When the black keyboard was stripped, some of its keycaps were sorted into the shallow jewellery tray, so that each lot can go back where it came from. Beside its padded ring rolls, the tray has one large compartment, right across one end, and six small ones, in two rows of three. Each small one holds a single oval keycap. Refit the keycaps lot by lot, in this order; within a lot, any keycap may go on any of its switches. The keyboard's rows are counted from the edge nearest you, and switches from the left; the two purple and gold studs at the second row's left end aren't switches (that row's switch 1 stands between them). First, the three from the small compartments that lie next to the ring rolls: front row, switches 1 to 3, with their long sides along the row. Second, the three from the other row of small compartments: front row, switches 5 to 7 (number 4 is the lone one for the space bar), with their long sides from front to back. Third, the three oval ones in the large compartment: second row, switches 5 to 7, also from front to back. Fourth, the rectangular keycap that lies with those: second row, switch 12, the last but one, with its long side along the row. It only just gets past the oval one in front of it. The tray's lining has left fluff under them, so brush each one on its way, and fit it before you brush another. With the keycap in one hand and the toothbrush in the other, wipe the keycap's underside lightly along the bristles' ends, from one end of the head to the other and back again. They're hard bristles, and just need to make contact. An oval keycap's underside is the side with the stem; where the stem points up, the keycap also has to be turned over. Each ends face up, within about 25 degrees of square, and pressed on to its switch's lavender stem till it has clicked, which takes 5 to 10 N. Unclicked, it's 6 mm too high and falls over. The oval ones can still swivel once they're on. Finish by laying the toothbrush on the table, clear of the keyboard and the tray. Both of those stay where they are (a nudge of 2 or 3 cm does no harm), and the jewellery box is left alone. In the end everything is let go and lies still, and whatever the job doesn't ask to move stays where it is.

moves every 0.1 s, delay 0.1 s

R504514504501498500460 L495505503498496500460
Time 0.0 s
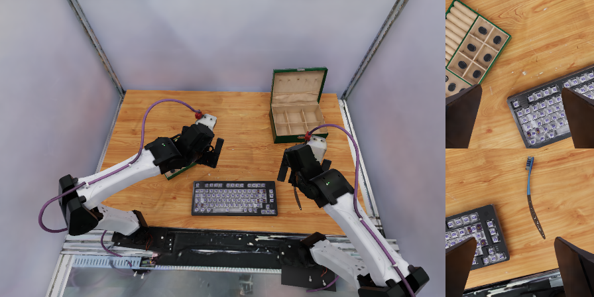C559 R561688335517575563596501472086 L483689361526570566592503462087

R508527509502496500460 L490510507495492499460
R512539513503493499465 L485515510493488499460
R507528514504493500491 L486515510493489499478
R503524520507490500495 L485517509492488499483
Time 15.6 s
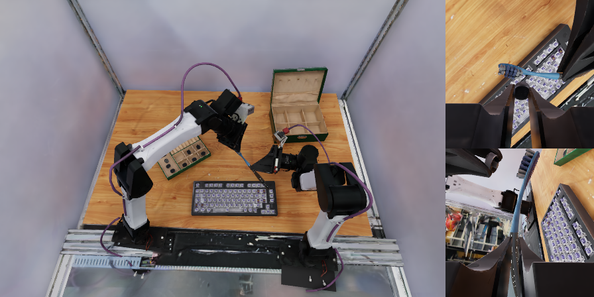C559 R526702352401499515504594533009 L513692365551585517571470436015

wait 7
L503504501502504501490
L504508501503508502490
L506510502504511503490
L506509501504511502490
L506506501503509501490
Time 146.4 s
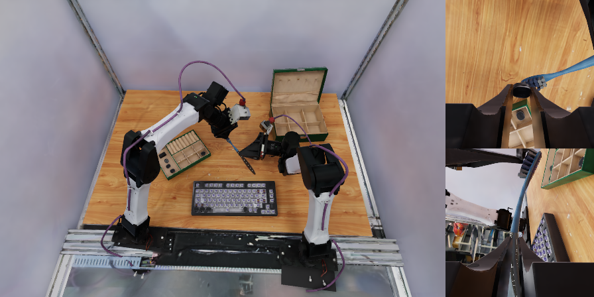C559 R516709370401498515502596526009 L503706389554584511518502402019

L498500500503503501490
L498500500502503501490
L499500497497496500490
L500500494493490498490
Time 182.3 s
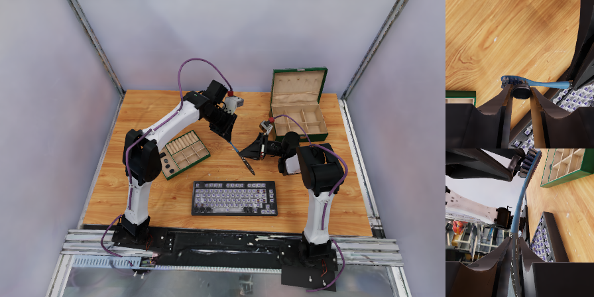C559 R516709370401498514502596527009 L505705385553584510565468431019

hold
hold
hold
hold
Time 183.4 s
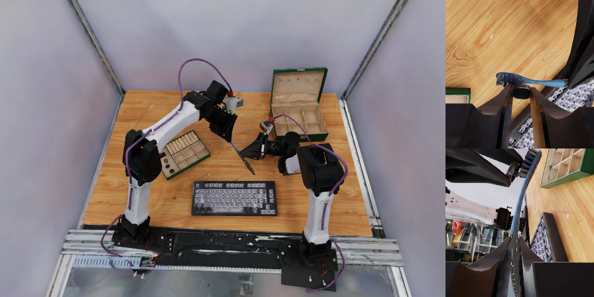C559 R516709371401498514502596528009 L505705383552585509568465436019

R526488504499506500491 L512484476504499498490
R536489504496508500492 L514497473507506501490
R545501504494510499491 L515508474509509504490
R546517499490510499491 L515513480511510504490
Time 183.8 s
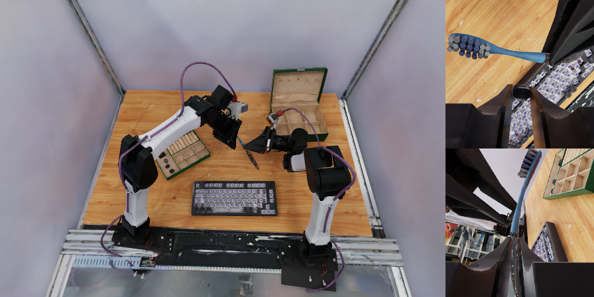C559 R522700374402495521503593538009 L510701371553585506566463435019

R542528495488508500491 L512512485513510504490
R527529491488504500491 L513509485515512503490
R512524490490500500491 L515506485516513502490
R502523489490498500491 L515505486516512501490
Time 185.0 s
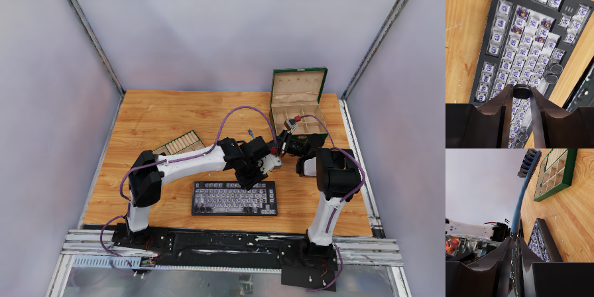C559 R535705374405497531507595530009 L524714335539592500529487405019

L516521485513512504490
L516524486512511505490
L515523491511509504490
L515520497510507503490
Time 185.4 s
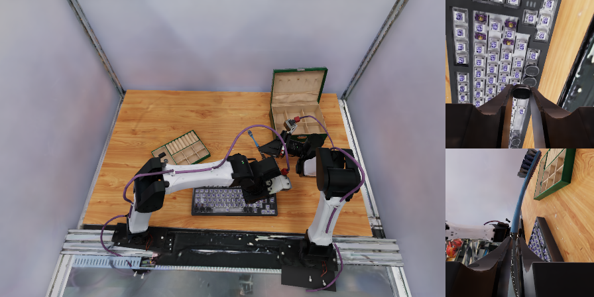C559 R535706373405498531507596528009 L527718323534594500514495401019

L515516501510505502490
L515512505509504500490
L514508509508502499490
L511508513506500499490
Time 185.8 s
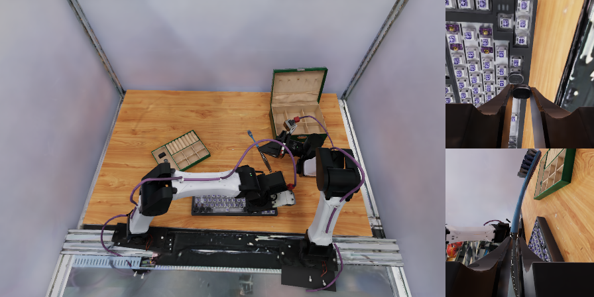C559 R535706373405498530507596527009 L528722318530595501505499400019

L511510516506498500490
L510512516505498500490
L509514515505498501490
L508514513505499501490
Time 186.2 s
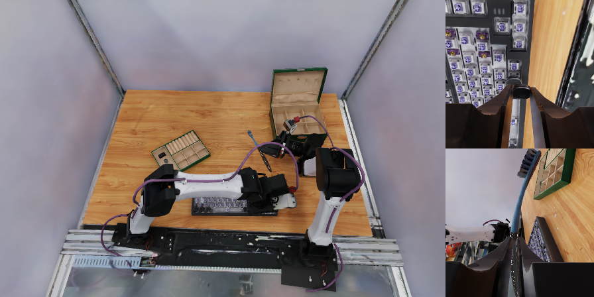C559 R535706373405498530507596528009 L529724317529596501503501400019

L508514513505499501490
L508511513505499500490
L509508514505498499490
L509505515505498498490
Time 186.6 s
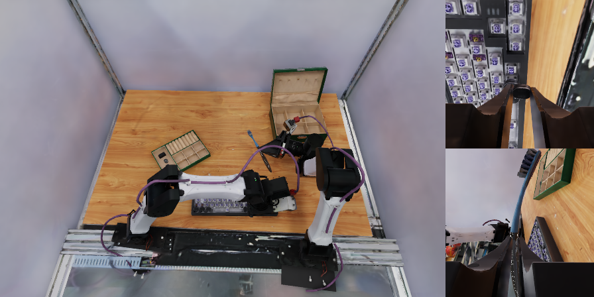C559 R535706373405498530507596528009 L529726317526597501502501400019

L509505515504497498490
L509504515504498498490
L509504515504498498490
L508504514504498498490
L507503511503498498490
L504501508502498499490
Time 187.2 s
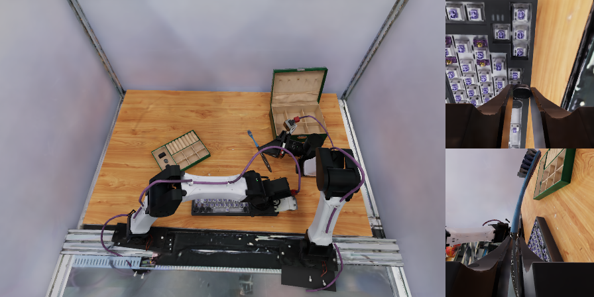C559 R535706373405498530507596528009 L530728318526596504502503400019

L503499506
L501499504
L499500503
L498501502
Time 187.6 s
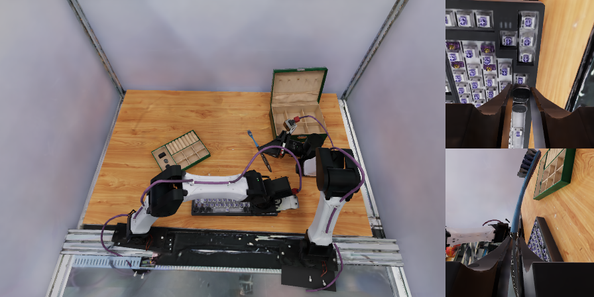C559 R535706373405498530507596528009 L531728320528596506503505400019

L498501500
L498501499
L498501498
L498501498
L498501498
L498501498
L498501499
L498500499
L498501499
L497506499500500502490
L495512500499500503490
L496515500
L496517500
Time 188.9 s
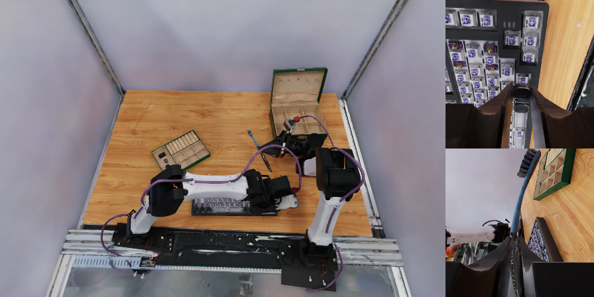C559 R535706374405498530507596528009 L531728320527596506504505400019

L493523499499500504490
L491528499499500506490
L487534499499500508490
L481544498498500512490
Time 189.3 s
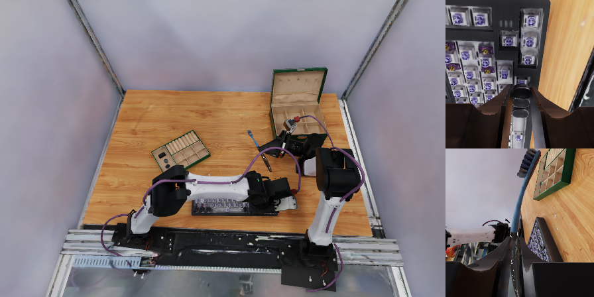C559 R535706374405498530507596528009 L530731320525597505503505400019

L475551497498500514490
L470558496497500517490
L470554496497500516490
L470553496497500516490
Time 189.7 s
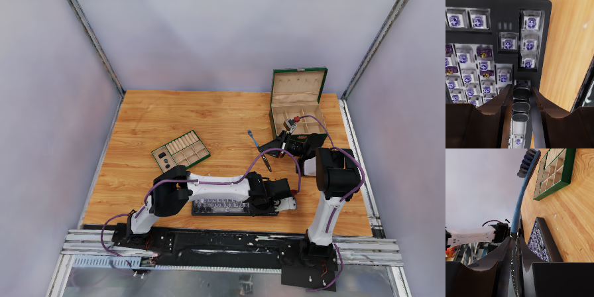C559 R535706374405498530507596528009 L530732320525597505504505400019

L480536497498500511490
L491519499499500505490
L494510500500500503490
L499501501500500500490
L498502500
L498503500
L498503500
L498503501
L498503500
L498503500
L498503500
L498503501
L498503500
L498503500
L498503500
L498503500
L498503500
L498500500500500500514
L498498501500500500513
L498496500500500500512
L501490501
L497475503501498499500
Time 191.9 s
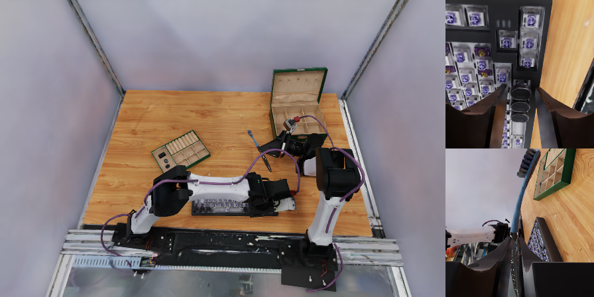C559 R535706374405498530507596529008 L530733320524597505503505400031

L494460505501495499500
L482460512503487497500
L474460519505480494500
L464467525507474493500
L462474527508471492500
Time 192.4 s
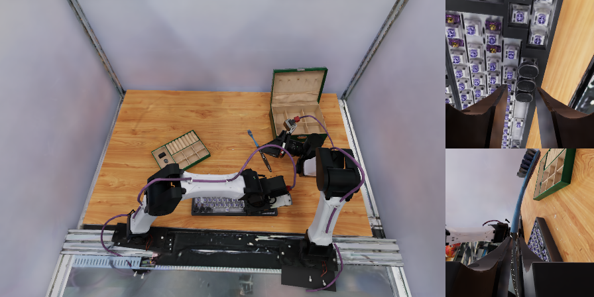C559 R535706374405498530507596529008 L523728322521597509513506401031

L467481528508470491500
L469485527509470491500
L470485528509470490500
L471484529510470490500
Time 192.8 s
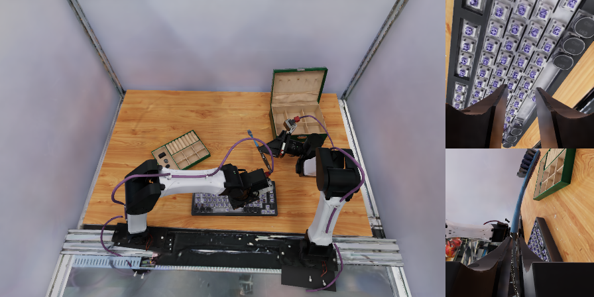C559 R535706374405498530507596529008 L509727329519596520538512408031

L470484529510470489500
L470484530511469490500
L468485529511469490500
L468486529511469491500
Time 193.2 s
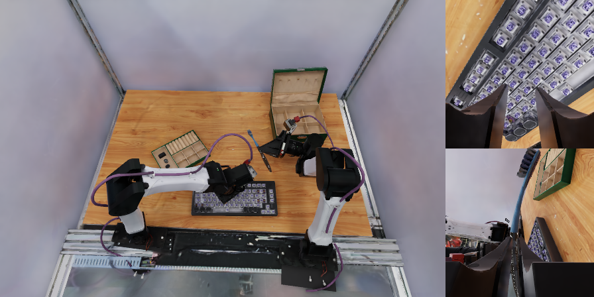C559 R535706374405498530507596529008 L498726335516593532562516423031

L467487530511469491500
L466487530511469491500
L465487530511470491500
L465487529511470492500
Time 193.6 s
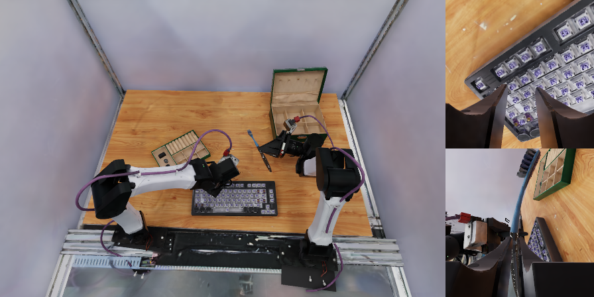C559 R535706374405498530507596529008 L486726342509590542582517445031

L464487529511470492500
L464488529511470493500
L462490529511470493500
L462489529512470494500
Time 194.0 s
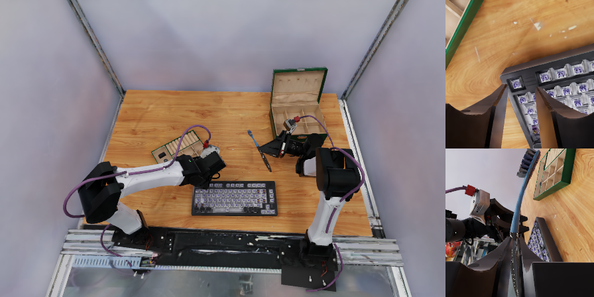C559 R535706374405498530507596529008 L474725350500587549594516471031

L462489528512470494500
L462489528512470494500
L461490528512471494500
L460490528512471495500
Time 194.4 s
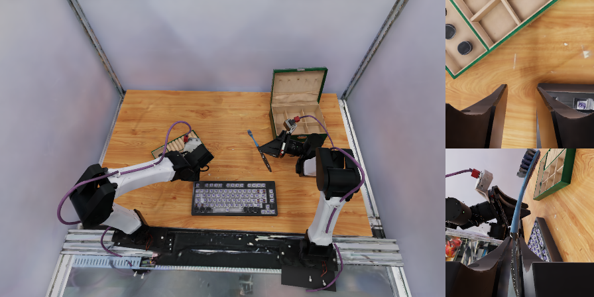C559 R535706374405498530507596529008 L462725357489584553599514500031

L460490528512471495500
L461489527512471495500
L463490526512473496500
L467490523511476497500
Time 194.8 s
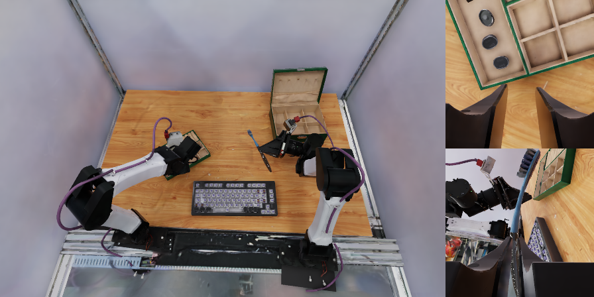C559 R535706374405498530507596529008 L450725364477581554596509528031

L472490520510479498500
L481491514508485499500
L485496512507489499500
L489500510506491500500
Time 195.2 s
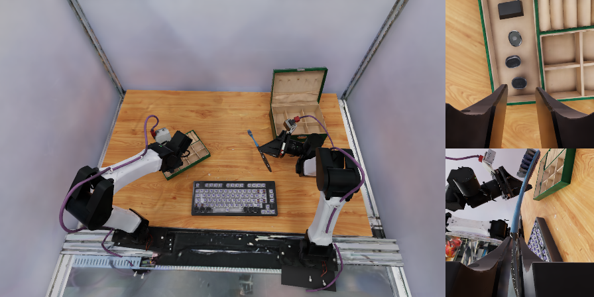C559 R535706374405498530507596529008 L443725368469579553589504546031

L488502510506492500500
L489503509505492501500
L490503509505493501500
L491503509505493502500
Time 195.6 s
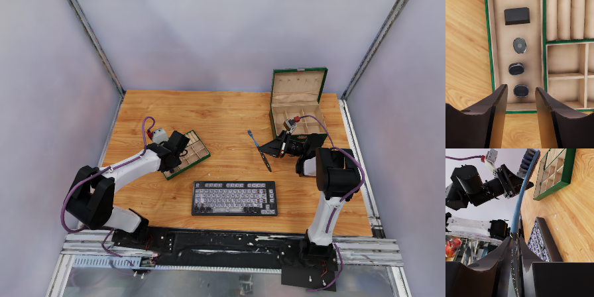C559 R535706374405498530507596529008 L440726369467579553586502551031

L490503508505493502500
L490502508504494502500
L491500507504495502500
L493498506504496502500
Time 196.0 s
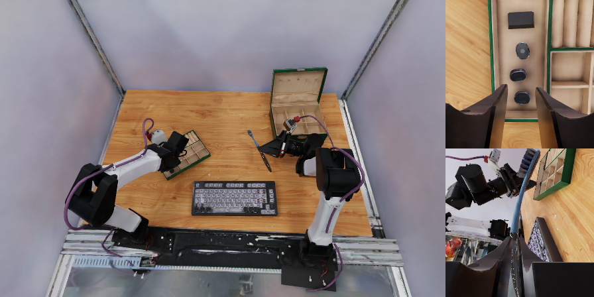C559 R535706374405498530507596529008 L439729370466578552584501554031

L495497505504497502500
L495496504503497502500
L495496504503497502500
L495496504503497502500
